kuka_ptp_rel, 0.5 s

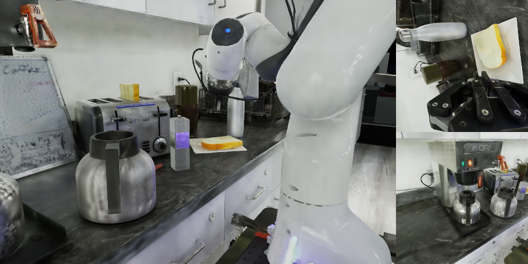R joints 4 -25 -46 -158 -124 151 38, 374 -323 176, 44 -68 -58, -23 54 -81, 11. Camera -99 511 313, 54 -81 -23, -83 -55 0

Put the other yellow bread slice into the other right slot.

PTP_REL {A1 3.38, A2 12.21, A3 -4.85, A4 9.49, A5 30.95, A6 7.27, A7 -10.63}
GRIP(19.3)
